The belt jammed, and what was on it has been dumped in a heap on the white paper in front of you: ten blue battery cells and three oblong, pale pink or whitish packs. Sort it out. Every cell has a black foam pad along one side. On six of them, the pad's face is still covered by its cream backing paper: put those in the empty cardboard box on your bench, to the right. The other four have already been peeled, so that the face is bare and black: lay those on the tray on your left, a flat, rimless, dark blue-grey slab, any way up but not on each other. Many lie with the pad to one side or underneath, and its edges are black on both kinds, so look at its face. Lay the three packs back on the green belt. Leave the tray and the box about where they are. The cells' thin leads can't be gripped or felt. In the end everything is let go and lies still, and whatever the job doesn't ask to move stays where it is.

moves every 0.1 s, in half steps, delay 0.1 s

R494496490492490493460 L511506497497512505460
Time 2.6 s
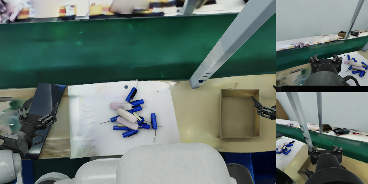C580 R613781302466560572591501542090e585759177 L419777295517560578598500478089e421735152

R489492479487478487460 L524512495494524510460
R483484466478462478460e615410471 L536520491490540517460
R482480456474454470473e640378472 L544524489487550522477e374436539
R479482450468446464485 L547526488487556525488e360428559
R476480451465444465493 L549526488485558526500
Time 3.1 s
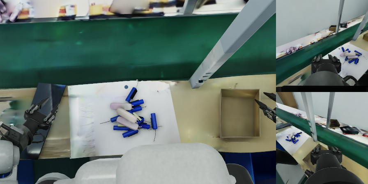C580 R609778295460576552577497564038e604742174 L427780294531568566585510449039e402727159

R480478455467446466500e630340531 L546526485485558526500
R477478453467446466500e619320543 L545524487487558525500
R468490448467442466500 L544524489487558525500
R456496448467440469500 L543524491485558526500e405426651
R422520456474444477500e561386590 L543524491485558526500e417410674
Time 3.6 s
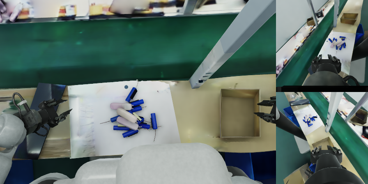C580 R604772283470595511540502592034e631709184 L440787291541583537544517412036e375711187

R393544462480448486500e549426601 L542524488486558527500
R376566473490464501500 L555530491485556529500
R378576490500476512500 L567536493483554529500
R380582494503486518500 L582548503482522526500
R381582497507492520500 L601556514483486520500
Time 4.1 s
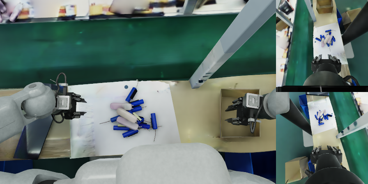C580 R578785281472596497511506599034e641694203 L455794290530595507498508400036e367681243

R388580496507494520500 L595550517489460510500
R395576493505492519500 L581538525496446502500e583500619
R421560492502494515500 L556534527500438504500e561522581
R445546491499496509500 L556534524499436502500
R472524493 L561532522501438498500
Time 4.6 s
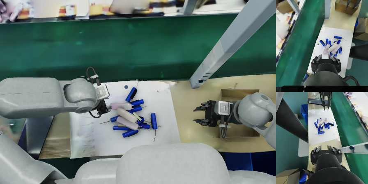C580 R554802283458591503507500600034e644693219 L475804296520597511540502409036e387682280

R489508491 L562530525501438498500e564542561
R499502497 L563528524499440497500e578530568
L557528529502444501500
L546546525500458500500
L538558523500474500500
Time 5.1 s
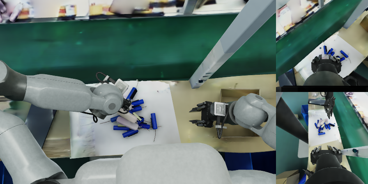C580 R552804282457590502506501600034e644693223 L490812302512597521582502442036e401695294

L517560519500486500500e547526526
L511554516e544508524
L498532511
L496510507
hold
